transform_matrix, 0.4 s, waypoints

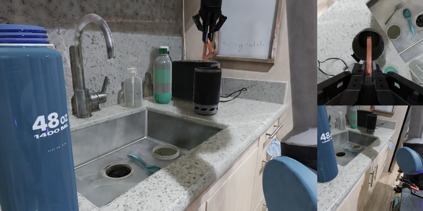R 523 -415 447, 8 -6 -100, 64 77 0, 10. Camera 142 382 410, 59 -77 -26, -79 -61 0
matrix: -0.765 0.639 0.077 0.523 0.636 0.769 -0.062 -0.415 -0.099 0.002 -0.995 0.447; gripper: 0.010

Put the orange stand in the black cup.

matrix: -0.765 0.639 0.077 0.517 0.636 0.769 -0.060 -0.415 -0.098 0.003 -0.995 0.361; gripper: 0.000
